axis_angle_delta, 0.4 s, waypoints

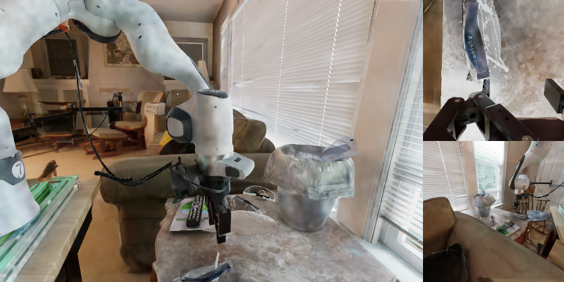R 467 -47 130, 6 0 -100, -1 100 0, 66. Camera 326 -478 483, 26 93 -25, 96 -27 2

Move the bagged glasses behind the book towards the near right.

position: 7.0 11.0 0.4; rotation: 0.04 -0.07 -1.00 31.3; gripper: 6.6
